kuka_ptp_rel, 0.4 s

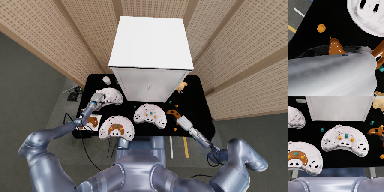R joints 31 -72 -27 -80 -91 78 -17, 287 -346 98, 1 5 -100, 79 62 4, 32, tips 6 100 111, -7 129 139, -14 88 86, -30 82 72, -47 87 67. L joints -44 -76 -2 -69 50 35 11, 496 354 94, -3 -20 -98, 100 6 -4, 34, tips -14 105 116, -4 133 140, 8 84 88, 24 83 75, 41 91 65. Camera 222 -24 901, 37 -1 -93, 0 -100 2

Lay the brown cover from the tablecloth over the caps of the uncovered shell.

R: PTP_REL {A1 6.25, A2 -0.53, A3 0.00, A4 -2.11, A5 -2.40, A6 -2.63, A7 -1.32}
R: GRIP(0.0)
L: GRIP(39.4)
